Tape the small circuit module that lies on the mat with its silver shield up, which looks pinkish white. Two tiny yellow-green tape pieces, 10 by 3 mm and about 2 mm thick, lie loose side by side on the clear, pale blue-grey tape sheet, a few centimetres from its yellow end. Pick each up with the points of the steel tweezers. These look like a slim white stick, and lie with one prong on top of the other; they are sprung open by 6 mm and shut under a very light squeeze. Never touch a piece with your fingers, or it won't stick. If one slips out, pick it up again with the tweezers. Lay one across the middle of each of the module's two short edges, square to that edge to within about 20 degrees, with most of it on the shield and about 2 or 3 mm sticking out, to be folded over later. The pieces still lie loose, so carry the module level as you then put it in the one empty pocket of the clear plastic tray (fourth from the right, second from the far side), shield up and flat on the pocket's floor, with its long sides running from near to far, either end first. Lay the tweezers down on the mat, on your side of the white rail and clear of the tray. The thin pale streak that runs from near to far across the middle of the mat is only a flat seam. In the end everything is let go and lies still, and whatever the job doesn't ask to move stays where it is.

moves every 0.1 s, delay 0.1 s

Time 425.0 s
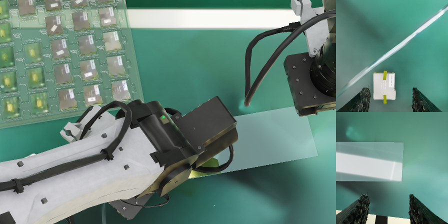C570 R551685321501600498598500519041 L490706302482597515562500578043

L494515498498501502500
L494515498498501502500
L496512499
L498508500
L498505501
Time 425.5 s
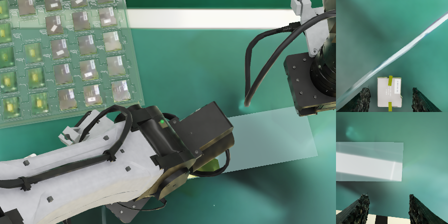C570 R551685321501600498598500519041 L490709301481597514563501577043

L498502501
L498502501
L498502501
L498502501
L498502501
L498502501
L498502501
L498502501
L498502501
L498502501
L498502501500499501495
L497502501500499501495
L496501501500498501494
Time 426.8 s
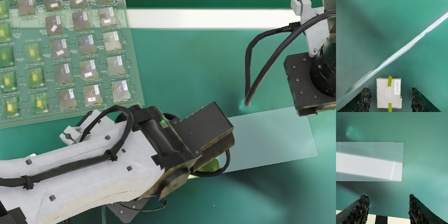C570 R551685321501600498598500519041 L490709301481597514564502577039

L495501500500498501495
L495501500
L495501500
L495501500
L495501500
L495501500
L495501500
L495501500
L495501500
L495501500
L495501500
L496501500
L495501500
L496501500
L496501500
L495501500
L495501500500499501495
L495501500500499501495
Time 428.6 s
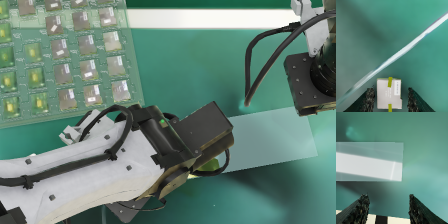C570 R551685321501600498598500519041 L489709301481597514563502577032

L496501500500499501494
L496501499500499501494
L496501499500499501494
L497501499500499501494
L497501499500499501494
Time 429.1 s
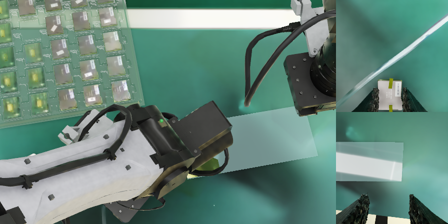C570 R551685321501600498598500519041 L489709301481597514563502577024

L497501500500499501494
L497501500500499501495
L497501500500499501495
L497501499500499501507
L497501500
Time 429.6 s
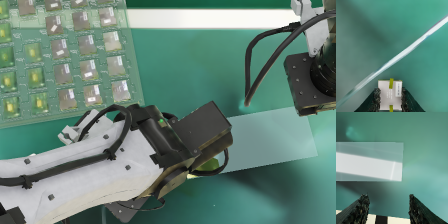C570 R551685321501600498598500519041 L489709301481597514563502577023

L497501500
L497501499
L497501499
L497501500
L497501500
L497501499
L497501499
L497501500
L497501500
L497501499
L498501499
L497495500
L498490500
L497473500
L497457501500500501500
L492447512500504500500
L490442524501509498500
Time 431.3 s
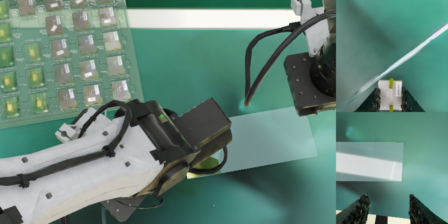C570 R551685321501600498598500519041 L488704302479597512563504578023

L483455532501513498500
L480469534501517500500
L481479534501520500500
L484482536502522499500
L488482541503522498500
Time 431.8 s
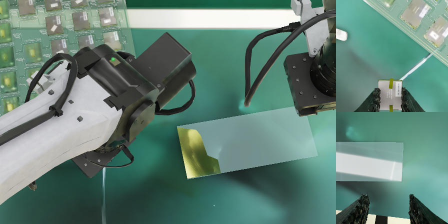C570 R551685321501600498598500519041 L477698314479597511571507570023

L491481545505523496500
L493481548505523495500
L494483550505523495500
L494484551505523496500
L493487551505524496500
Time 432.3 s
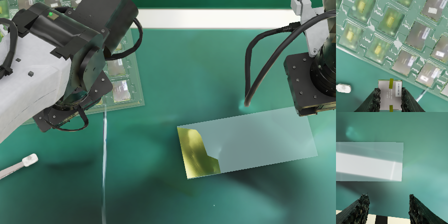C570 R551685321501600498598500519041 L467696328483598514583506555023

L500488539505520496500
L499487541505519496500
L499486545505520496500
L500486542506517496500
L496488544506517497500
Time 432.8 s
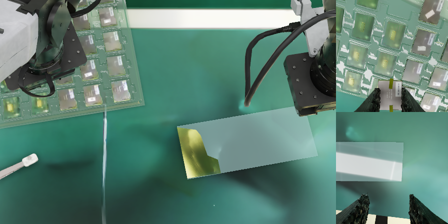C570 R551685321501600498598500519041 L459697340487598515592506538023

L497489543506518497500
L497489545506517497500
L498494540507514497500
L502497533507512497500
L505499530507510496500
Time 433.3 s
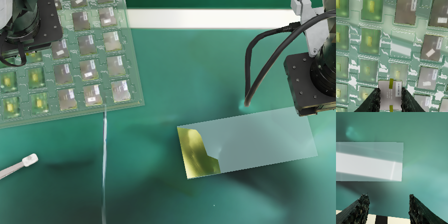C570 R551685321501600498598500519041 L453699348490598515596506526023

L507498529507508496500
L507495528507506496500
L507492527508505497500
L508491526508504497500
L508492525508504497500
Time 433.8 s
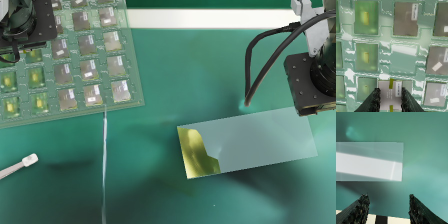C570 R551685321501600498598500519041 L452704351491598515598506521023

L508494524507503497500
L508494524507503496500
L508492522507502496500
L508488522508502496500
L509487521508502497500
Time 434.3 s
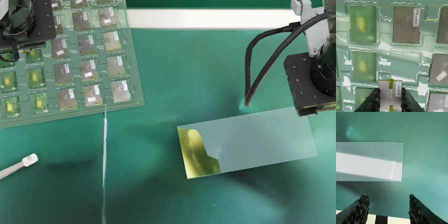C570 R551685321501600498598500519041 L452706352491599515598505521023

L509486520508503497500
L509487519507502497500
L509487518507502497500
L508488516506502497500
L506492511504502498500
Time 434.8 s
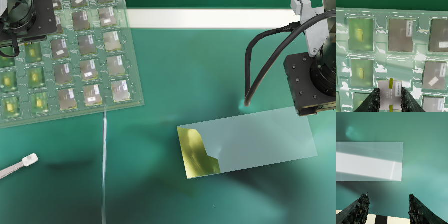C570 R551685321501600498598500519041 L453703356493598520598502520023

L504496505
L503498501
L502500500
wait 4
L502502500
L505504500500500501500
L503506501
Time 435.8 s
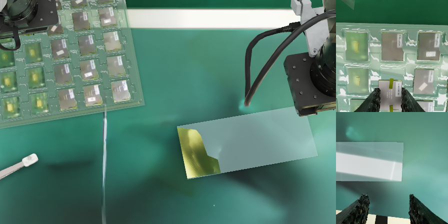C570 R551685321501600498598500519041 L453703357494598521598501519023

L502508501
L500508501
L499508501
L498509500
L498510499
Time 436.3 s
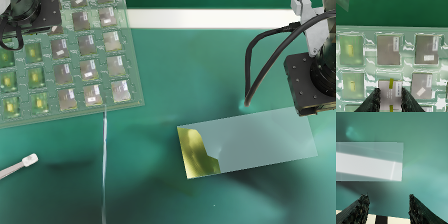C570 R551685321501600498598500519041 L454704359495597522598501519023

L498510498
L498510497
L497510496
L497510495
L497510495
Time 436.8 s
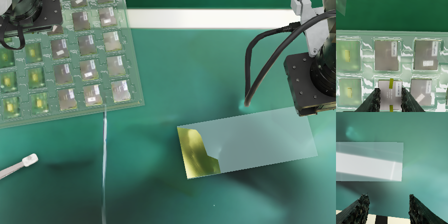C570 R551685321501600498598500519041 L454705360495597523598501519023

L497511494
L497511493
L497511493
L497510492
L496510492
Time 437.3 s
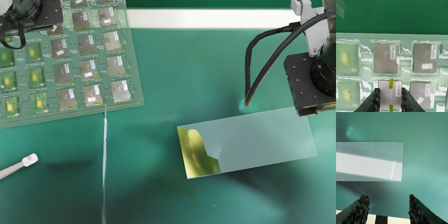C570 R551685321501600498598500519041 L454706360495597524598500519023

L496510491
L496510491
L497508492
L498504496
L499502499
hold
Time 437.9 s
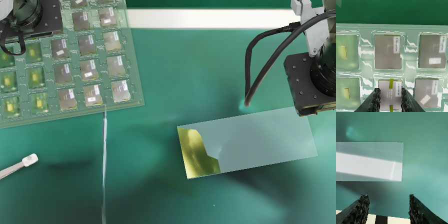C570 R551685321501600498598500519041 L454708358495597522598501519023

hold
hold
L499501500
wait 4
L500501499500500500514
L500501499500500500506
hold
L499501498
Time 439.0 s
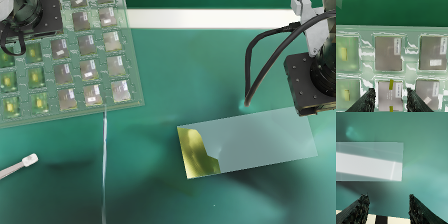C570 R551685321501600498598500519041 L454708359494597522598502519030

L500501498
L500501498
L501501498
L500498497
L500494496
L500487497
L500480497
L500469497
L500459498
L501453501
L502448505504500499500
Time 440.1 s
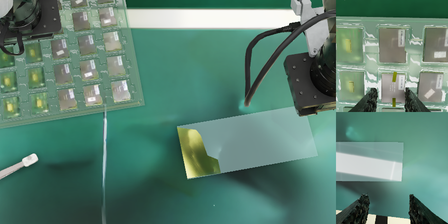C570 R551685321501600498598500519041 L453706357493598518598504519030

L502451505505500499500
L502456504504500499500
L502463503504500499500
L502467504505500499500
L502470504505500498500
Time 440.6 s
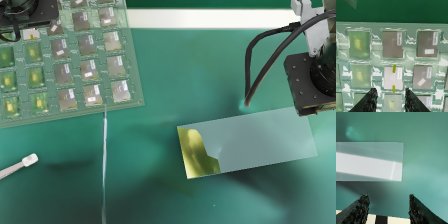C570 R551685321501600498598500519041 L453700357493598517598504519030

L502471505506500498500
L502471506506500498500
L502470506506500498500
L502473506506500498500
L502480505505500499500
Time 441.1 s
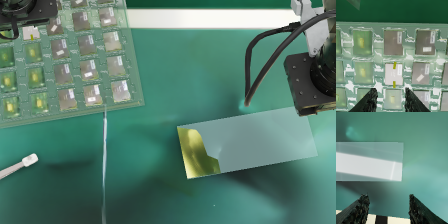C570 R551685321501600498598500519041 L453694358494597521598502519030

L501493501
L501502499
L501505499
L501505499
L501505500
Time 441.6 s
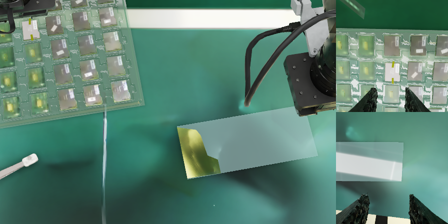C570 R551685321501600498598500519041 L453692358494597522598502519030

L501504500
L501504500
L501504500
L500504500
L500504500
L500504500
L500504500
L500504500
L500504500
L500504500
L500504500
L500503500
L500502500
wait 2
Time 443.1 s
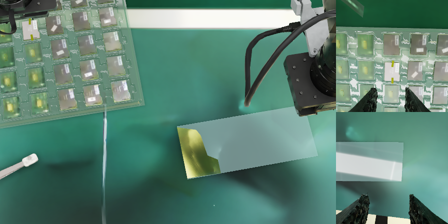C570 R551685321501600498598500519041 L454693358494597521598502519030

hold
hold
hold
hold
hold
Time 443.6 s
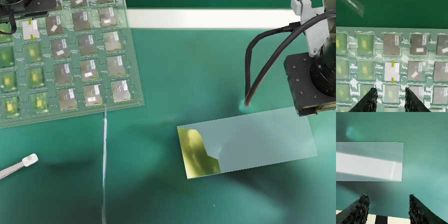C570 R551685321501600498598500519041 L454693358494597521598502519030

done
